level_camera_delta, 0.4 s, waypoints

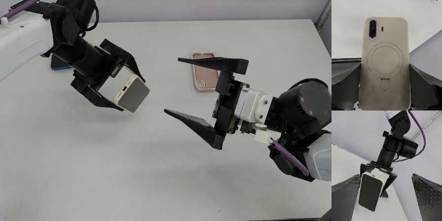R 30 404 336, -96 -29 7, 26 -68 68, 88. L -76 535 433, 48 86 15, 59 -45 67, 75. Camera 707, 1 81 58, 100 -2 0

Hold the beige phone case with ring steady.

R500500500500500500501 L524424473494510451487
